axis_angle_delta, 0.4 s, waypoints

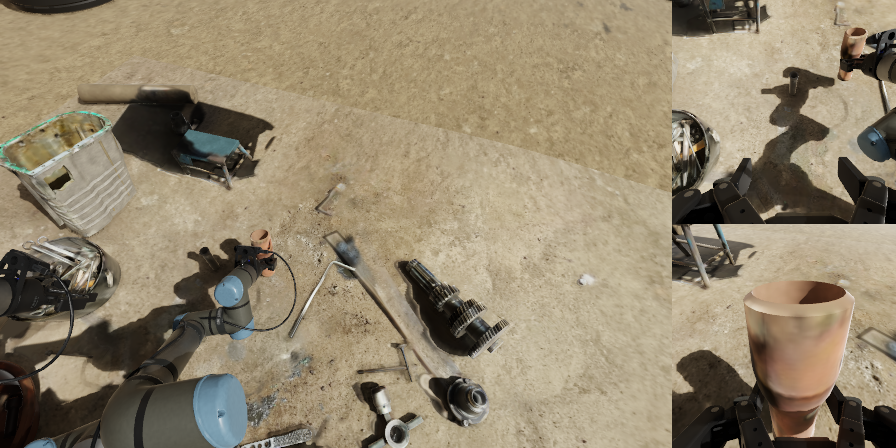R 744 14 141, 74 17 -65, 26 -96 4, 65. L 373 266 428, 48 0 -88, -1 -100 -1, 87. Camera 328 -442 1171, 52 21 -83, 37 -93 0

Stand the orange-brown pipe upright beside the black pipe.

right position: -3.3 6.9 -1.9; rotation: 0.35 -0.92 0.19 12.4; gripper: 2.6
left gripper: 8.7
